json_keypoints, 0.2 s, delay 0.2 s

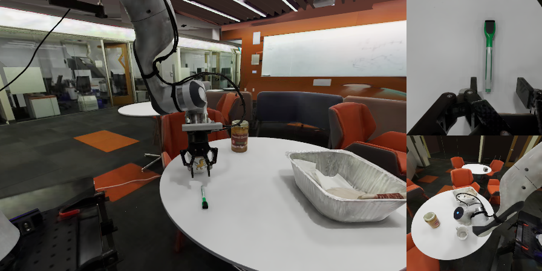R 530 125 60, -20 -41 -89, -91 42 1, 55. Camera 214 -420 422, 49 81 -32, 85 -53 -3
{"arm": {"points": [553.7, 175.2, 166.2, 563.7, 109.8, 59.3, 495.9, 141.1, 59.9]}}

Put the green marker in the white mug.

{"arm": {"points": [556.1, 168.3, 145.2, 564.5, 102.7, 38.4, 497.9, 135.5, 38.8]}}
